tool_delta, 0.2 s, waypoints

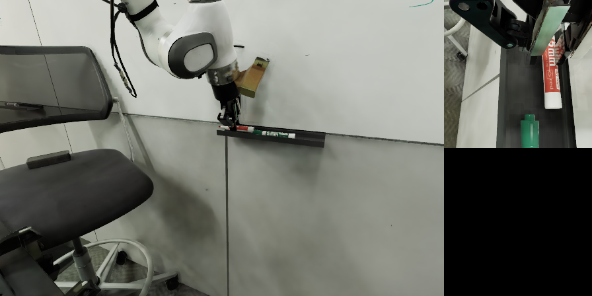R 36 184 668, 20 88 43, 36 -47 81, 25. Camera 302, -1 36 93, 100 2 0

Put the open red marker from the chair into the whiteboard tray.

R500499500501500501499
